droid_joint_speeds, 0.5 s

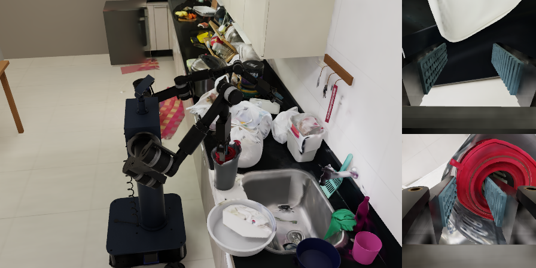R joints 49 51 -54 107 133 -129, 410 -409 428, 5 4 -100, 47 88 5, 32. L joints -15 81 -20 85 -50 12, 913 261 303, 80 -19 -57, 32 94 13, 51. Torso joints 0. Base. Head -24 33. Camera 131 -1681 1433, 11 82 -56, 99 -14 0

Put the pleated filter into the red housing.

[-0.04, -0.02, -0.04, 0.00, -0.01, 0.01, 0.86, 0.09, 0.06, 0.08, -0.02, 0.08, 0.05, 0.37, 0.000, 0.000, 0.000, 0.000, 0.00, 0.00]
